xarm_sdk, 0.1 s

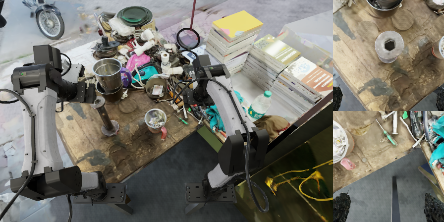R 316 -164 287, 23 7 -97, 13 -99 -4, 75. L 274 265 394, 46 -3 -89, -3 -100 2, 94. Camera -141 -30 940, 54 -2 -84, -1 -100 2
right.set_servo_cartesian([316.4, -164.0, 287.0, -177.4, -13.8, 6.6])
right.set_gripper_position(680)
left.set_servo_cartesian([273.7, 265.1, 393.6, 179.0, -27.5, -1.2])
left.set_gripper_position(850)

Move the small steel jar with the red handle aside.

right.set_servo_cartesian([339.9, -119.3, 239.2, -176.8, -9.0, 6.4])
right.set_gripper_position(598)
